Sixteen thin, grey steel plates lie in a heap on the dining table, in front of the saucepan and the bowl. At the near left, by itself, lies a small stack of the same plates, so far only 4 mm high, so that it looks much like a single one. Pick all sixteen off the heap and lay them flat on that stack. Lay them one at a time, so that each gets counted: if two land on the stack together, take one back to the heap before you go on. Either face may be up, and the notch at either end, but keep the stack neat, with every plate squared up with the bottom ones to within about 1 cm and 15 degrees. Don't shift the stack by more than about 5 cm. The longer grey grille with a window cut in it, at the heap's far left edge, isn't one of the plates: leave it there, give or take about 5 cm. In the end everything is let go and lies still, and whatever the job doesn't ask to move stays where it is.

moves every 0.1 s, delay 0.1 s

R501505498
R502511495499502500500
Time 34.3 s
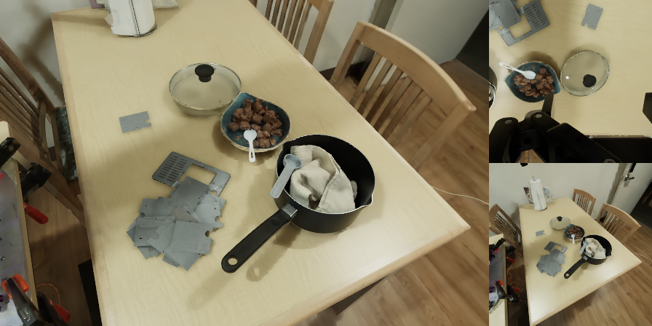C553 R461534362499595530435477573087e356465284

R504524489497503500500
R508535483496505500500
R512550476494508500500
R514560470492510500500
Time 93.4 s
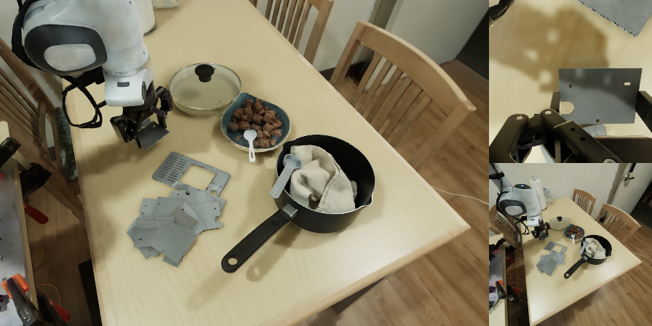C553 R451641375500600503558498581075e408478341

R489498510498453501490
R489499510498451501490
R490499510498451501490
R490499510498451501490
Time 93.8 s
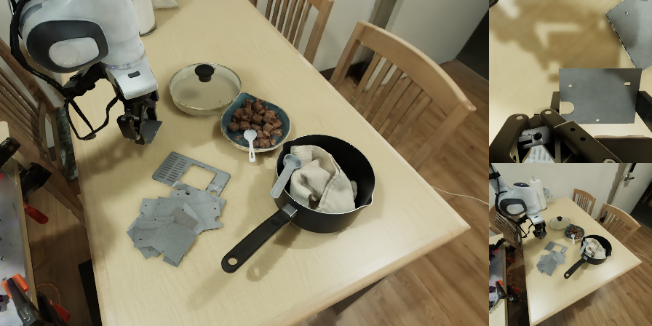C553 R448640378500600502514498599075e408478341

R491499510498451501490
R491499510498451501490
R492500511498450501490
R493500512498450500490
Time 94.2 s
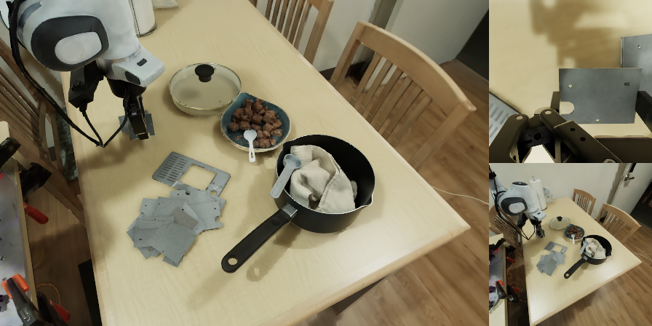C553 R444640382500600502464498593075e409477340

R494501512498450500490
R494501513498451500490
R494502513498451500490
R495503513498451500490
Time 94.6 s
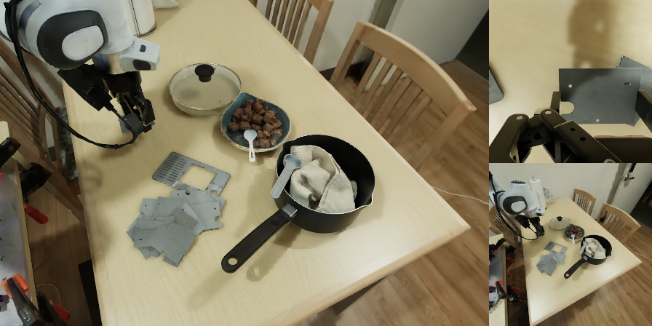C553 R441640385500600502423499564075e410477339

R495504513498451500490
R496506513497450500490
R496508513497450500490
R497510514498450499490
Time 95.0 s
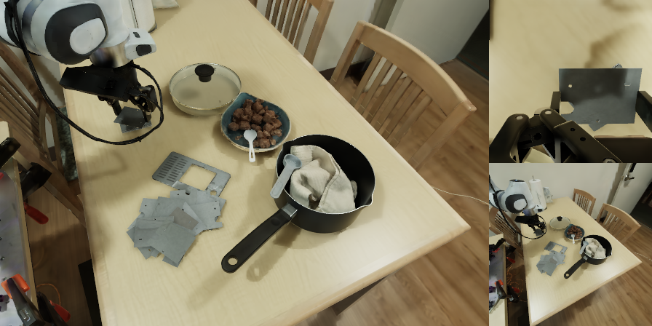C553 R438639389500600502402500518075e411477338

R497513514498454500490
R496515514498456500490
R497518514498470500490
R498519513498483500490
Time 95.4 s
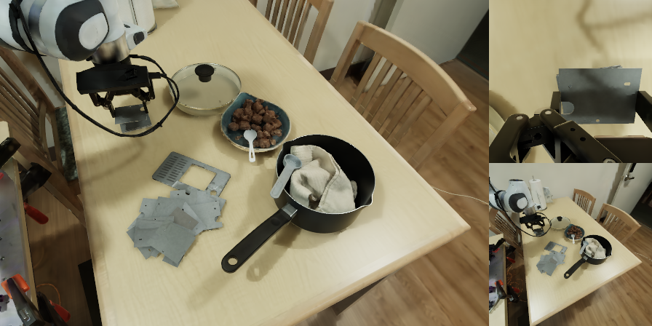C553 R435639392500600502404501472075e413478338

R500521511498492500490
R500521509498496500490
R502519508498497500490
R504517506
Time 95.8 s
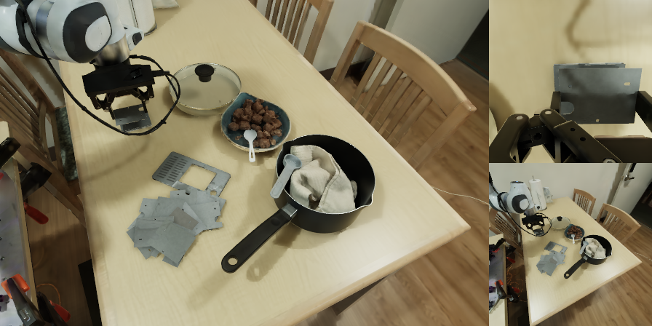C553 R433642394499600501407500463075e414481340

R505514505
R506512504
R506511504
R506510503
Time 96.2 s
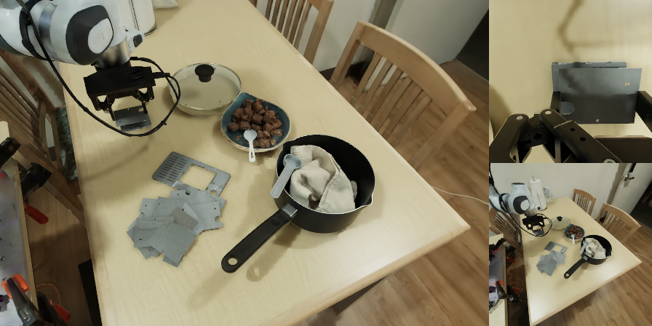C553 R433643395499600501407499463075e415482341

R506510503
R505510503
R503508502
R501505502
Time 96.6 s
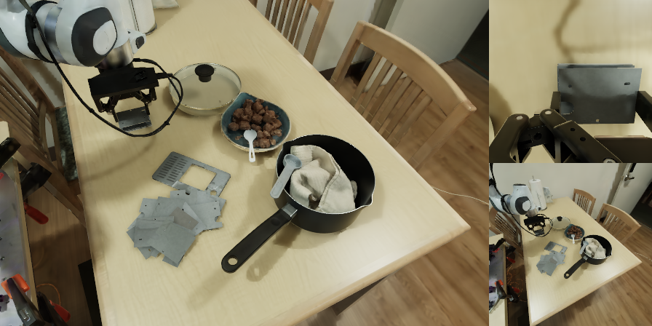C553 R435645395500600500408500461075e416483343

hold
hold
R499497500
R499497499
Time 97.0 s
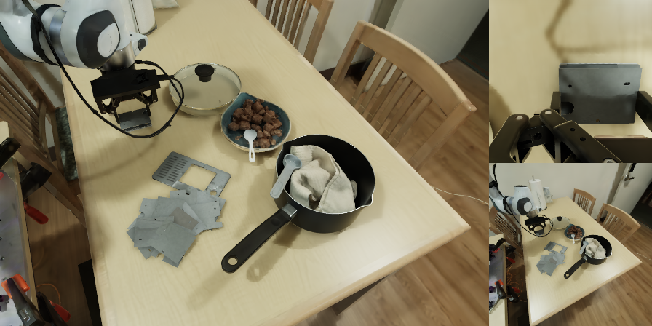C553 R435647396500600500408500461075e417485344

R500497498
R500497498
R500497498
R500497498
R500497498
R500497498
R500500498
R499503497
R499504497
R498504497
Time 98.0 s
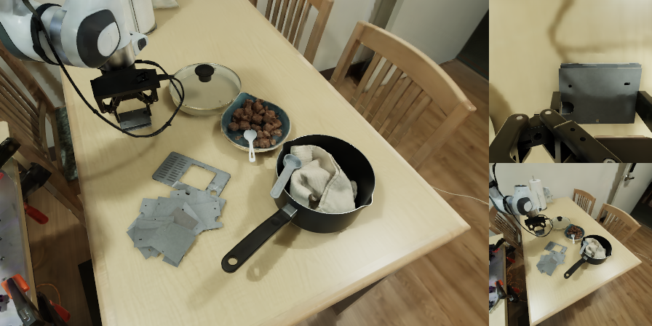C553 R435647396500600500408500462075e416485344

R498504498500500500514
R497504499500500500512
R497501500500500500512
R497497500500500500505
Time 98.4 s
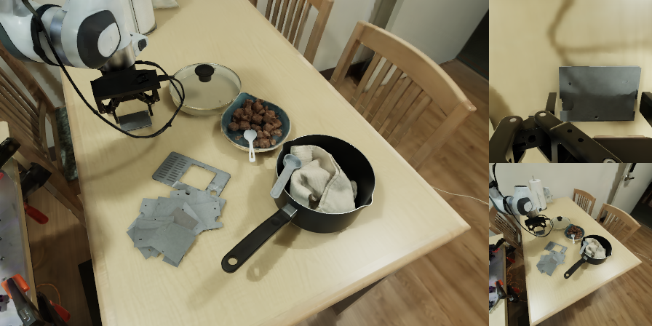C553 R435647395500600500408500462085e416484344

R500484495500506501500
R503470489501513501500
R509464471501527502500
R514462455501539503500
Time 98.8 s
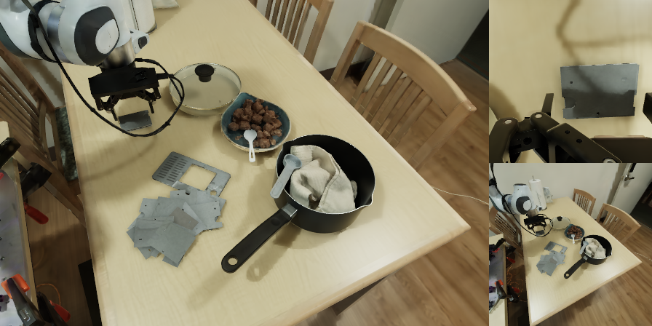C553 R436644395500600500405500469087e415482341

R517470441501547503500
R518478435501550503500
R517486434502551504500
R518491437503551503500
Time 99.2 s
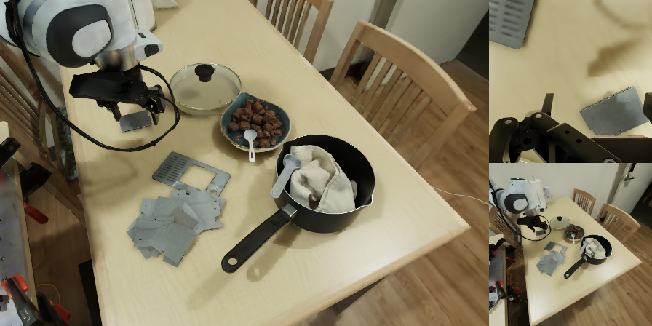C553 R444636379499600501401498514087e413475330

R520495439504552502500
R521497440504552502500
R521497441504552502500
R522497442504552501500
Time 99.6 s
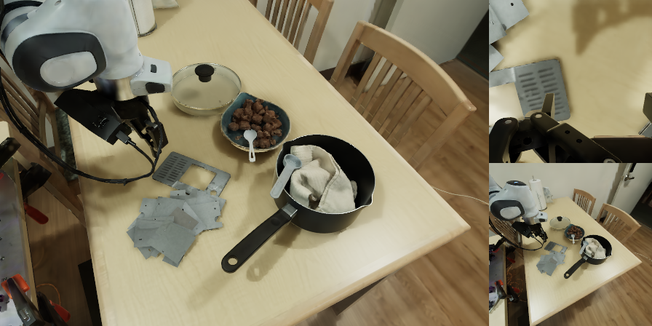C553 R451635359497600504422495563087e413472322

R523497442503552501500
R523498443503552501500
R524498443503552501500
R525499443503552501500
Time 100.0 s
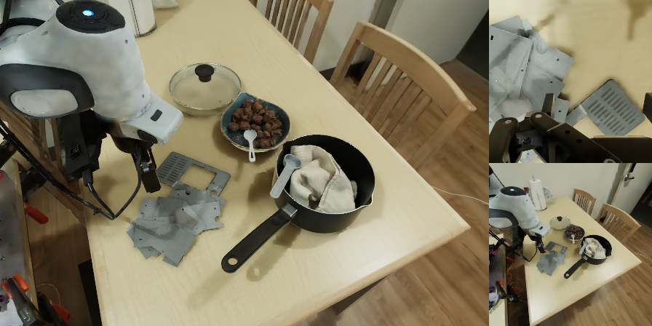C553 R458634340498600507466492594087e415471314

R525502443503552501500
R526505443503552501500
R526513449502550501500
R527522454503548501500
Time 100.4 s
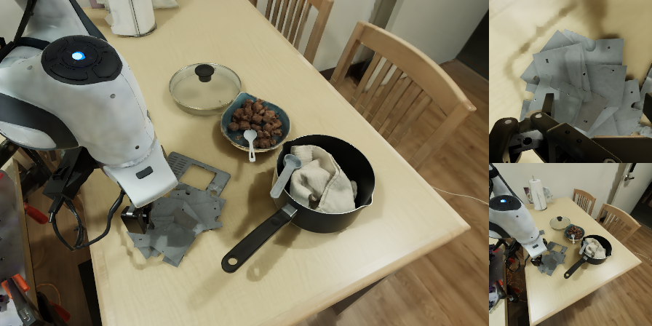C553 R465634321501600510518490598087e417471306

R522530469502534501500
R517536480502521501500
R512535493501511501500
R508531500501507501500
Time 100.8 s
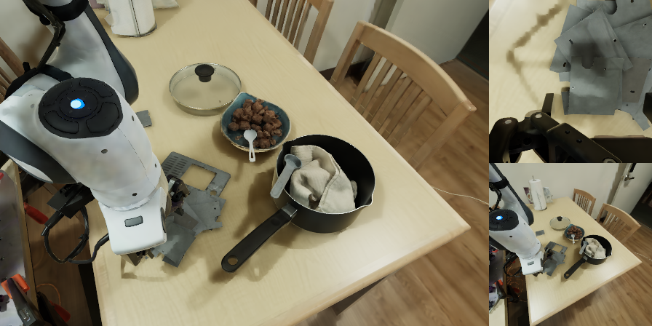C553 R470639310503599510549490587087e423474301

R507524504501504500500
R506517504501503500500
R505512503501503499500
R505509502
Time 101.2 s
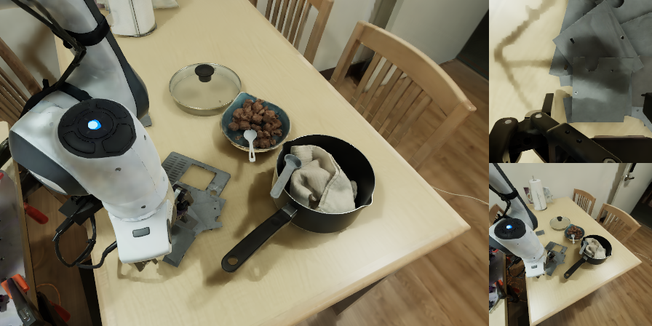C553 R471644310502599510551490586087e429479300

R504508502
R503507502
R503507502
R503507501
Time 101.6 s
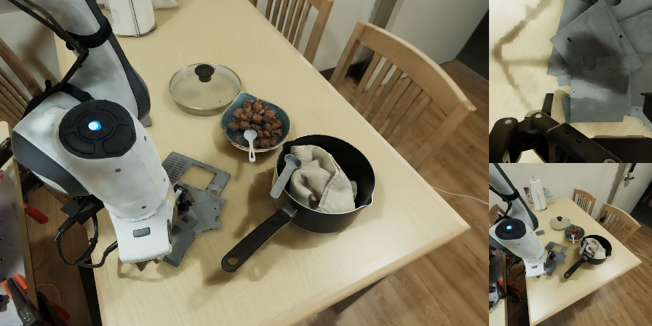C553 R472644310503599510552490585087e430479299

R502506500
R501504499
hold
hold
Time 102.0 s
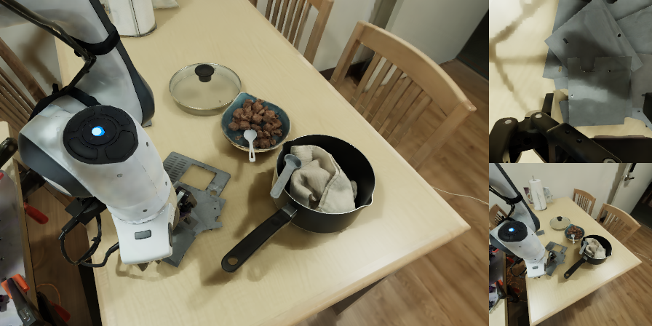C553 R472646311504599511554489583087e432481298

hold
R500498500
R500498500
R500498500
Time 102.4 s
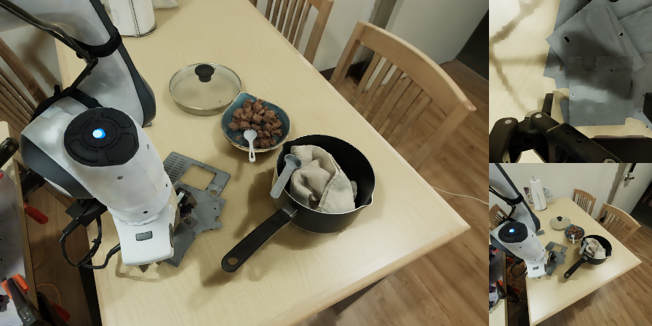C553 R472646311504599511553489584087e432481298

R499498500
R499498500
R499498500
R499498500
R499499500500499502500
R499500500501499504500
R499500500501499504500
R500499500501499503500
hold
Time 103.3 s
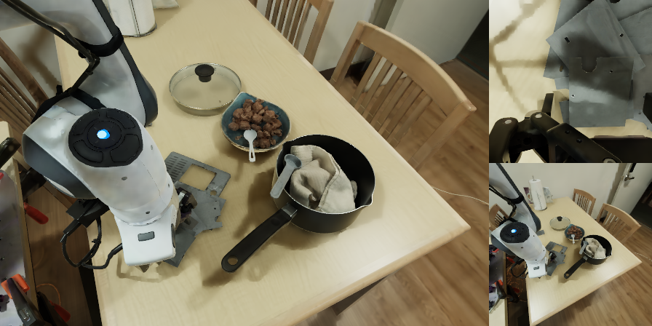C553 R472647311502599511553489584087e432481299

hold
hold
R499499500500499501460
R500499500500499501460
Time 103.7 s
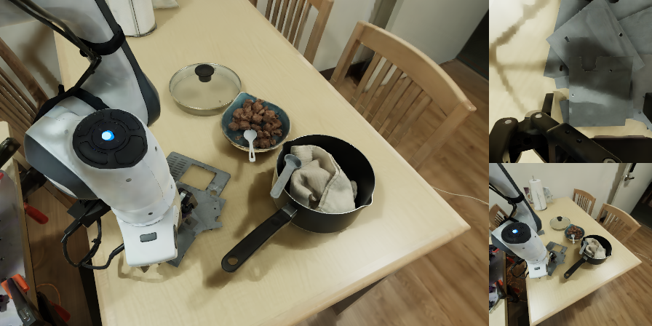C553 R472646311501599512553490584086e432481300

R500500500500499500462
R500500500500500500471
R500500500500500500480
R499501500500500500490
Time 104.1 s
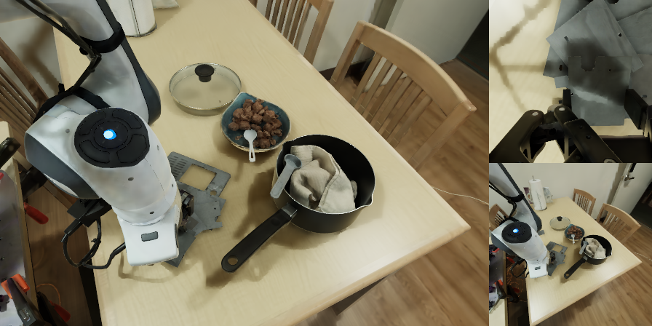C553 R472646311500599512552490585052e431480300

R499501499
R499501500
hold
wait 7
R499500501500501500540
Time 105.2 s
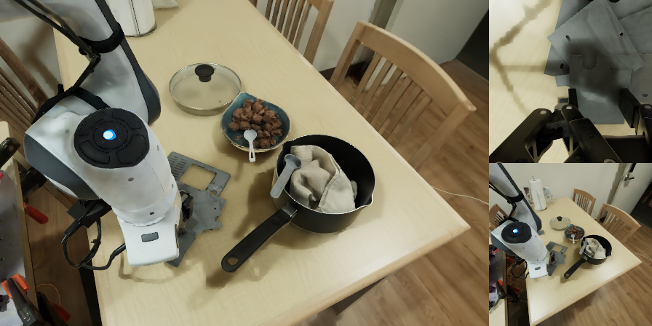C553 R472646310500599512552490585046e431480300

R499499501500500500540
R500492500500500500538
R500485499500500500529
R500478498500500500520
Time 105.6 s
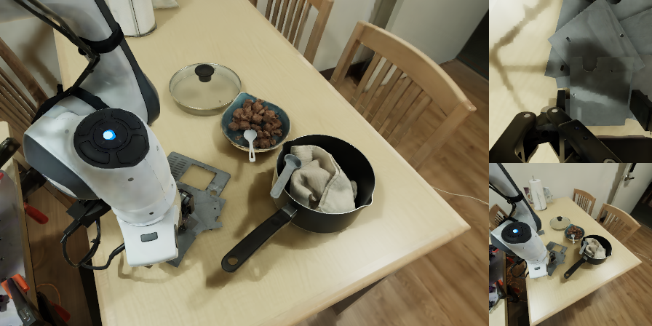C553 R472646311500599512552490585071e431480300

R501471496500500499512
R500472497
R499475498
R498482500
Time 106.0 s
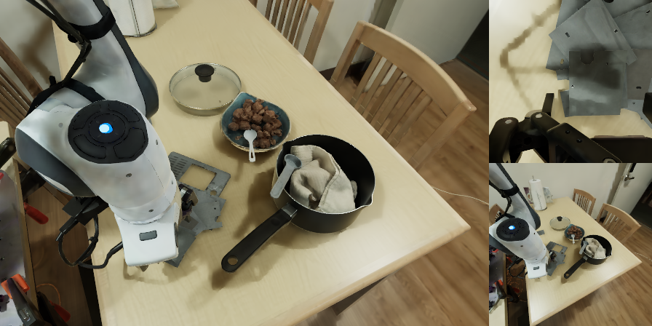C553 R473641310500599513552489585087e427477300

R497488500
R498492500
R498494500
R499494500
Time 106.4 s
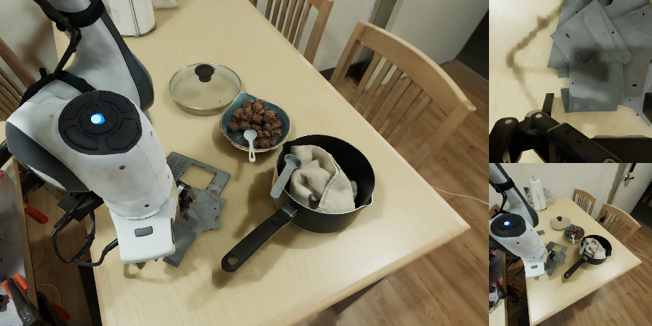C553 R472639310500599512552489585087e424475301

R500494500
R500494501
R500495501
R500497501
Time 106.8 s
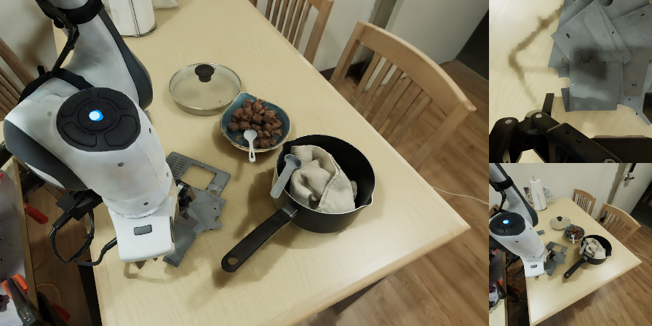C553 R472638310500599512552490585087e423474302

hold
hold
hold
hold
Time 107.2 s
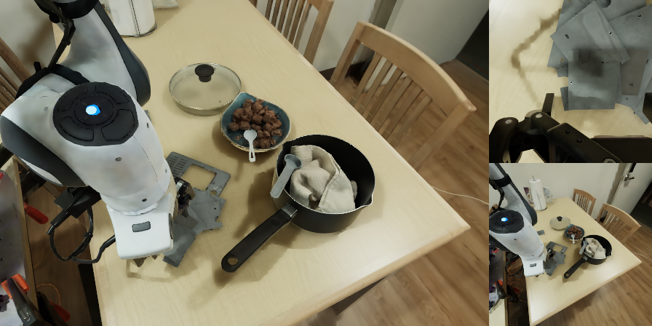C553 R472637310501599512552490585087e422474302

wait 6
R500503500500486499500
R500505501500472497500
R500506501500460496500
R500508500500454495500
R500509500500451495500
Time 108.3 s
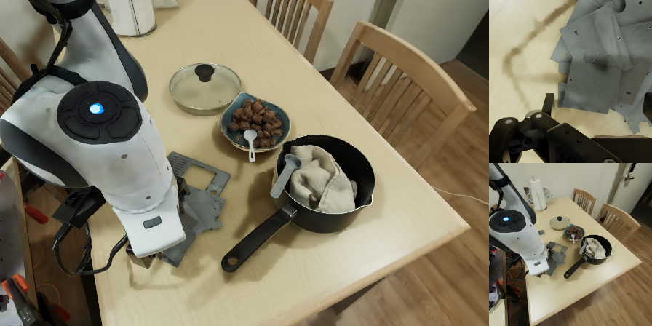C553 R472638310500599512529489595087e422474301

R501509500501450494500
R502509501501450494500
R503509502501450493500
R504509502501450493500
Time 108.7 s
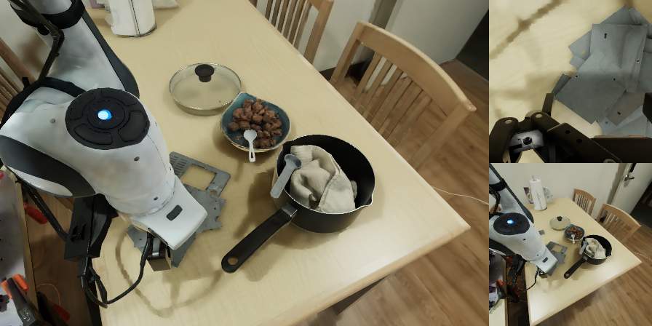C553 R471639310497599511480488597087e424475298

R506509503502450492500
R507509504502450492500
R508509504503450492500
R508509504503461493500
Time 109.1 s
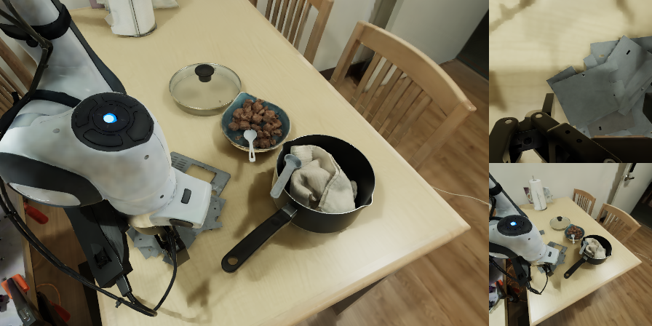C553 R470641310496599510436489576087e425476295

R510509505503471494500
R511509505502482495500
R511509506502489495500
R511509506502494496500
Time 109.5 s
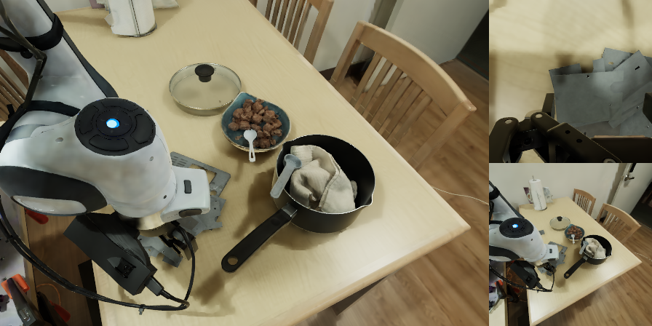C553 R469642310495599510418490556087e427477293

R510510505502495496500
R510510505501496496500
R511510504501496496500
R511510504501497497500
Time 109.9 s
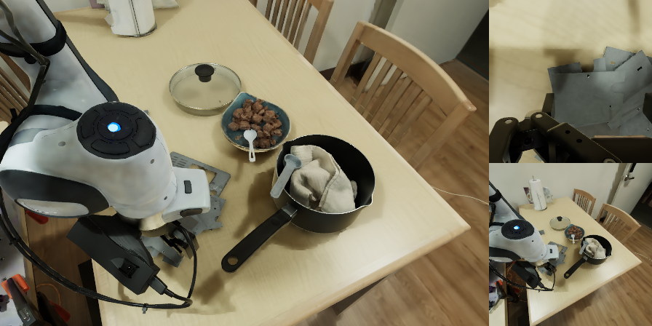C553 R469644311496599511416490554087e428479292

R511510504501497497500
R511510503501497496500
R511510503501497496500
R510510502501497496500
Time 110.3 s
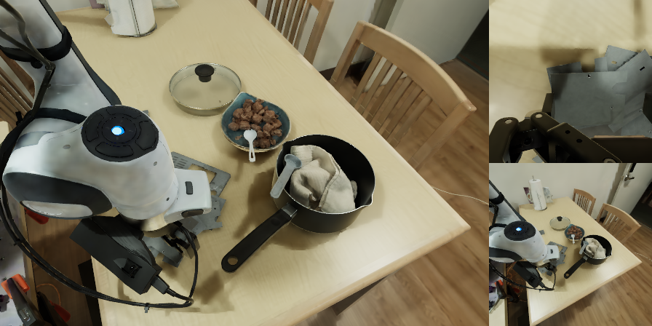C553 R469646311495599511416490554087e430480293

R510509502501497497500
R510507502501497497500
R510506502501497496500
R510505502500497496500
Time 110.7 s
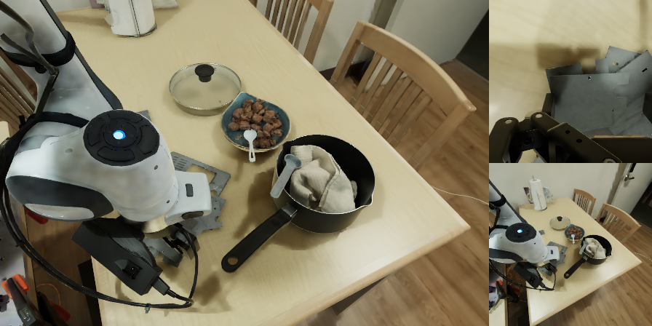C553 R469647312495599511416490554087e431481292

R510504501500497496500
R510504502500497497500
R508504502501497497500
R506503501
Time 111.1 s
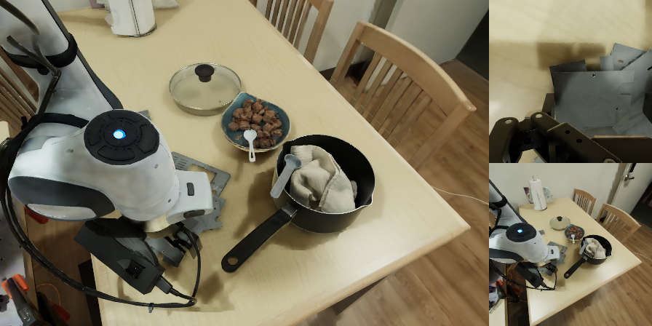C553 R471647312497599511415492553087e432482293

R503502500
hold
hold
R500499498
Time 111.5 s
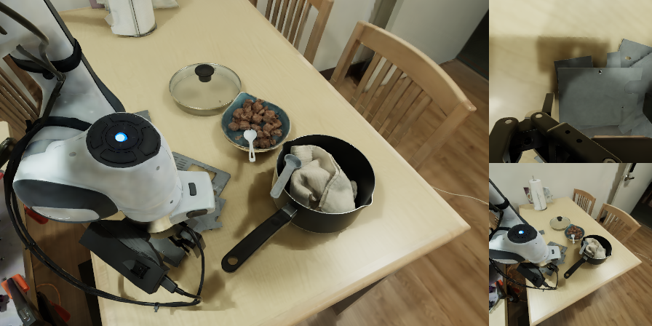C553 R472648312498599512414493551087e433483293

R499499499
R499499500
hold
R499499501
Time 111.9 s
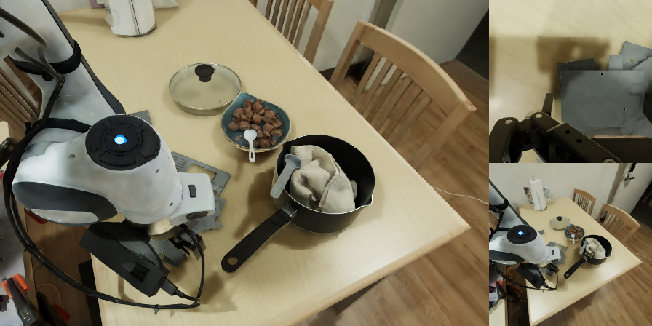C553 R472648312499599512415493551087e433483292

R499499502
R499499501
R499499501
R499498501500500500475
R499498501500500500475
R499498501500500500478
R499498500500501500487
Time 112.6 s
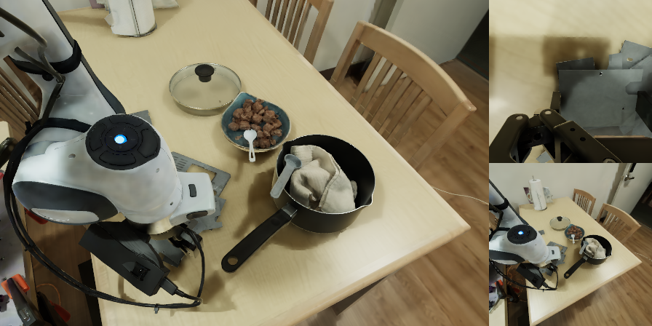C553 R472648312499599512414493551075e433483292

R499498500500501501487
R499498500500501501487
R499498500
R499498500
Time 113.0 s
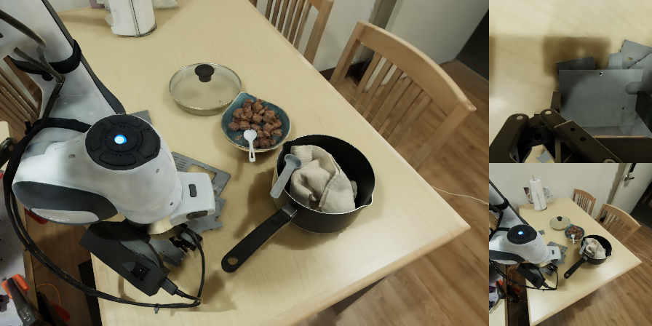C553 R472648312499599512415493551075e433483292

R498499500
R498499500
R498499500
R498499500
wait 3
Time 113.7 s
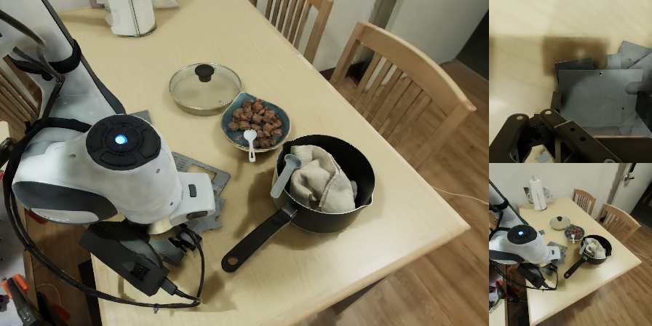C553 R472648312498599512415492551075e433483292

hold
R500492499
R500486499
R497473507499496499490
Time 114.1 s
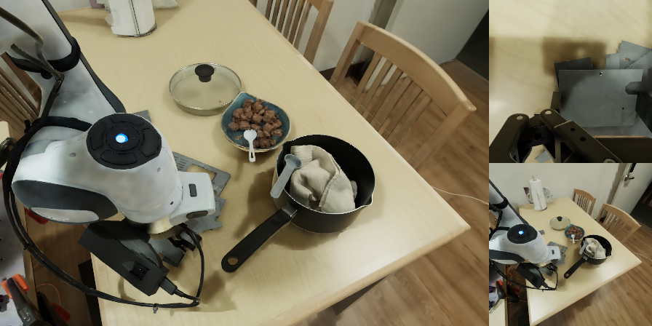C553 R472647312498599512415492552075e432482292

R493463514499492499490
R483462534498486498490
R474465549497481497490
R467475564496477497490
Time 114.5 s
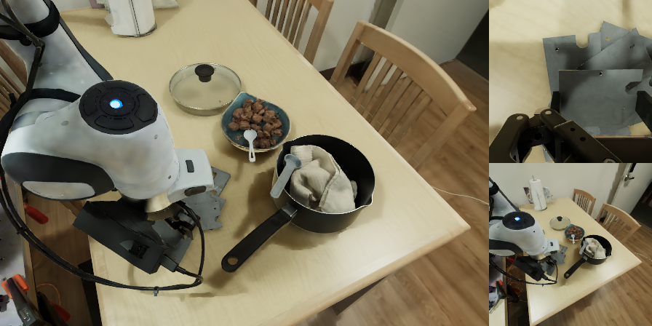C553 R470639318497599512411492545075e425476295

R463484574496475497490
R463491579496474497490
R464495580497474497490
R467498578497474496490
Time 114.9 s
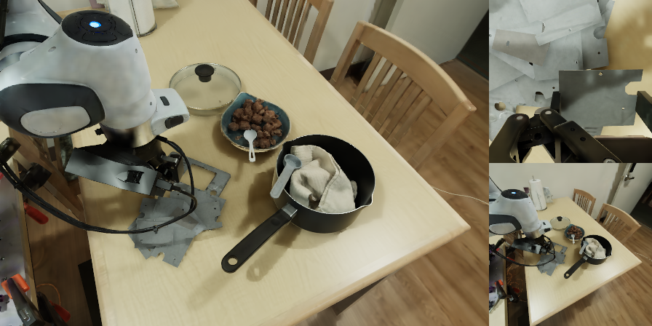C553 R458634341496600508402495521075e417471308

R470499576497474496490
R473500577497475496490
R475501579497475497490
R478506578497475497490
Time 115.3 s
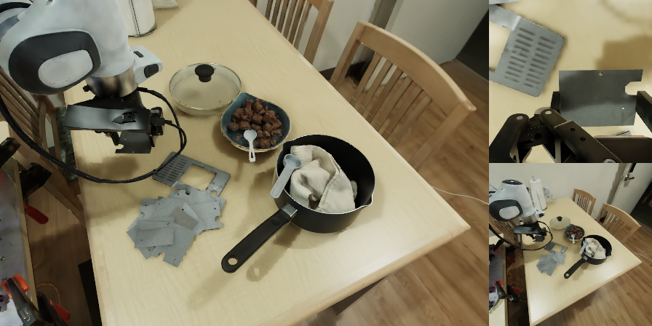C553 R445633365497600504400497495075e413471321

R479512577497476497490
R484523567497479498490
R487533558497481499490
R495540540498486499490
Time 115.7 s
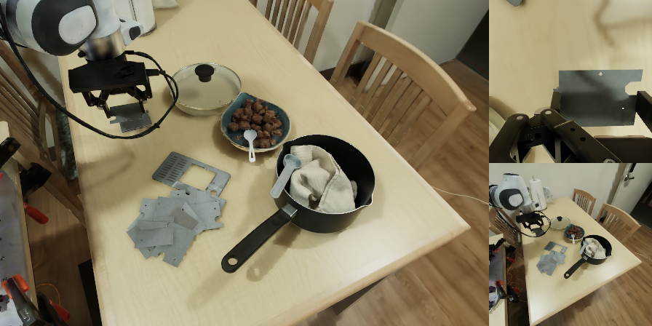C553 R435633387500600501404500471075e409473331

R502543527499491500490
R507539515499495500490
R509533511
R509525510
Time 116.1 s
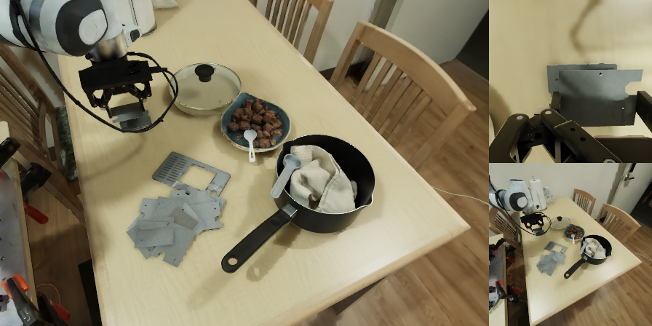C553 R433641393499600498407498463075e412479340

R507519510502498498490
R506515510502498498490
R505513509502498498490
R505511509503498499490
